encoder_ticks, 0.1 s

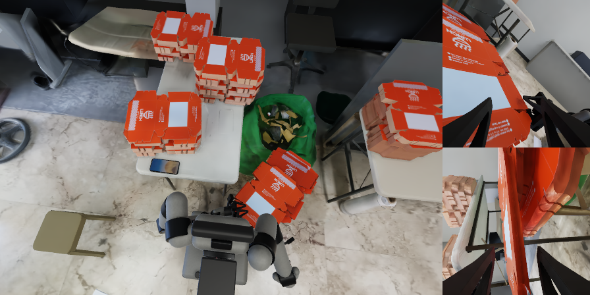R joints 48 44 0 -66 103 14 -72, 105 -337 -214, 97 17 -17, -17 -3 -99, 45. L joints 11 28 -63 -76 40 -24 -36, 180 -140 -104, 23 -97 -3, -71 -19 68, 53. Camera -35 14 1244, 41 2 -91, 10 -99 2
2589,2546,2050,1298,3221,2207,1224,45,2169,2372,1337,1180,2502,1773,1641,53

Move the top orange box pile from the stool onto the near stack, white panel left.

2519,2599,1998,1347,3211,2246,1232,45,2169,2372,1337,1180,2502,1773,1641,54
